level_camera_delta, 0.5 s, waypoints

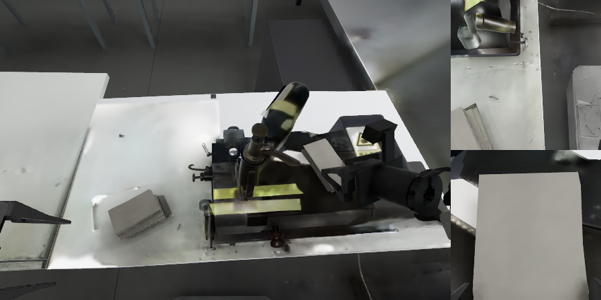R 239 406 179, -34 73 59, 92 11 38, 62. L -251 347 18, 80 59 7, 5 5 -100, 80. Camera 587, 0 88 48, 100 -1 0

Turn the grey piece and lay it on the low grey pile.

R503509500500499500496 L500500500500500500501
